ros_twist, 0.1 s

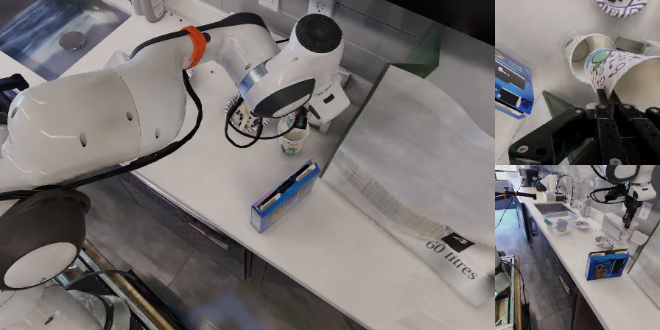R 663 -82 251, 25 12 -96, 82 49 28, 6. Camera 201 -308 949, 35 29 -89, 66 -75 1

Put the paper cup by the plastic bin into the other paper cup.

twist: {linear: {x: -0.001, y: 0.009, z: -0.117}, angular: {x: -0.01, y: 0.04, z: 0.01}}
gripper: {position: 0.007}
